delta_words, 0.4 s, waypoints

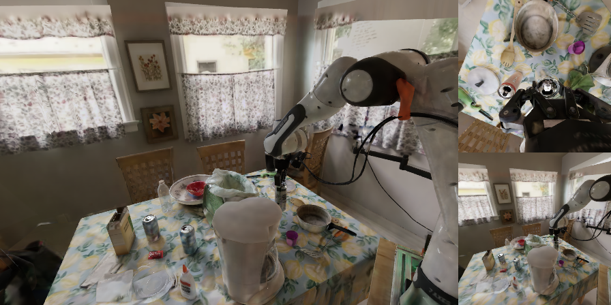R 228 536 859, 0 100 -1, -50 0 -87, 57. Camera 722, -2 36 93, 100 7 0

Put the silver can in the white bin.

R left 54 up 144 away 9 tipnear 1 ccw 5 close 1
